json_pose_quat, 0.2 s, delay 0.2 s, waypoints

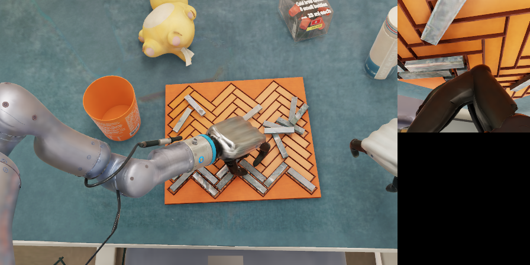R 302 -259 86, -22 27 -94, 77 64 0, 73, tips -38 85 123, -51 144 130, -52 80 88, -62 79 67, -76 79 55. L 328 -37 17, -43 -36 -83, 65 -76 -1, 19, tips 16 97 109, 39 119 132, 41 76 89, 54 80 72, 68 78 57. Camera -3 -3 862, 44 8 -90, 5 -100 -6
{"right": {"position": [0.302, -0.259, 0.086], "rotation": [0.160, -0.416, -0.892, -0.076], "gripper": 0.073, "thumb": [-0.038, 0.085, 0.123], "index": [-0.051, 0.144, 0.130], "middle": [-0.052, 0.080, 0.088], "ring": [-0.062, 0.079, 0.067], "little": [-0.076, 0.079, 0.055]}, "left": {"position": [0.328, -0.037, 0.017], "rotation": [0.098, 0.897, 0.330, -0.277], "gripper": 0.019, "thumb": [0.016, 0.097, 0.109], "index": [0.039, 0.119, 0.132], "middle": [0.041, 0.076, 0.089], "ring": [0.054, 0.080, 0.072], "little": [0.068, 0.078, 0.057]}}

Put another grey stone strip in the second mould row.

{"right": {"position": [0.303, -0.259, 0.087], "rotation": [0.161, -0.415, -0.892, -0.076], "gripper": 0.077, "thumb": [-0.038, 0.086, 0.121], "index": [-0.051, 0.143, 0.130]}, "left": {"position": [0.328, -0.037, 0.024], "gripper": 0.026}}
